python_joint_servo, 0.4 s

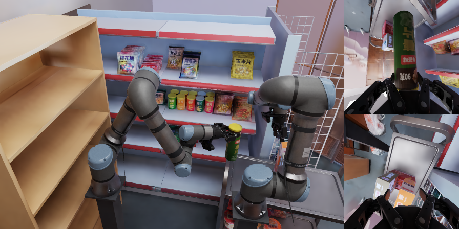R joints -92 -102 -112 -68 82 255, 451 -548 325, -21 -13 -97, 95 22 -23, 87. L joints 4 -60 122 -225 -61 171, 299 -272 455, 53 -81 -26, 84 55 0, 68. Camera -843 -132 1272, 83 14 -54, 17 -99 0
right.servo_j([-1.604, -1.776, -1.950, -1.189, 1.430, 4.444])
right.gripper.move(0.087)
left.servo_j([0.061, -1.055, 2.135, -3.927, -1.072, 2.987])
left.gripper.move(0.068)

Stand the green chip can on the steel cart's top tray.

right.servo_j([-1.475, -1.921, -1.771, -1.663, 1.736, 3.896])
right.gripper.move(0.088)
left.servo_j([0.061, -1.055, 2.135, -3.927, -1.072, 2.988])
left.gripper.move(0.027)
